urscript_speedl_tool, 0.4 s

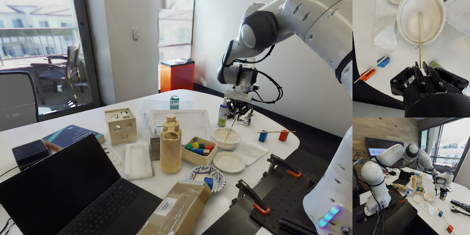R 357 526 997, 0 100 -1, -84 1 54, 21. Camera 632, 1 47 88, 100 -3 0

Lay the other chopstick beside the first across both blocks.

speedl(in_tool([-0.001, 0.001, 0.000, 0.00, 0.00, 0.00]), a=5)
rq_move(192)
